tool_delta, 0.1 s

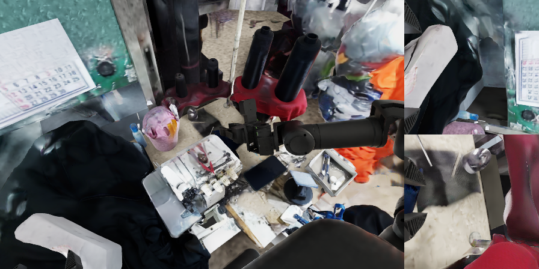R 100 664 473, -42 65 64, 89 14 44, 37. L -339 508 23, -26 29 92, 96 1 27, 94. Camera 699, 0 83 55, 100 0 0

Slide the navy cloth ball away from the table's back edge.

R493505490499498500499
